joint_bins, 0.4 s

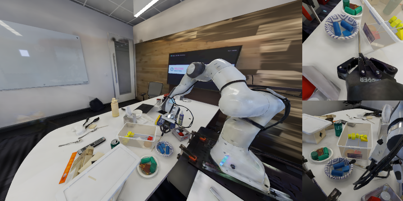R joints -38 56 15 -114 37 141 14, 460 -63 25, -4 65 -76, 98 19 12, 3. Camera 81 547 649, 63 -70 -34, -74 -68 3

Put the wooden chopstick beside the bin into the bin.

120 118 115 145 115 97 133 0
